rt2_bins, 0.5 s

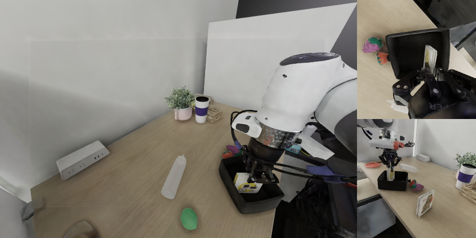R 466 202 95, 0 0 -100, -66 75 0, 14. Camera 490 520 468, 54 -65 -53, -78 -63 -3

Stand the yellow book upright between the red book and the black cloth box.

0 124 124 179 129 128 128 255
